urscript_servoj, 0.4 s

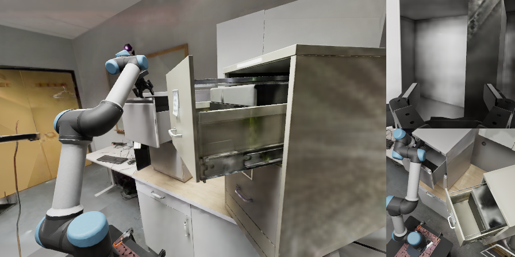R joints -161 -68 25 -69 -106 112, 573 269 651, 43 -15 -89, -89 6 -44, 76. Camera -163 -590 669, 80 55 -23, 55 -83 -6
servoj([-2.8088, -1.1821, 0.4344, -1.2053, -1.8509, 1.9479])
rq_move(26)

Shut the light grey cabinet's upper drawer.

servoj([-2.7949, -1.2110, 0.4232, -1.1914, -1.8483, 1.9461])
rq_move(25)
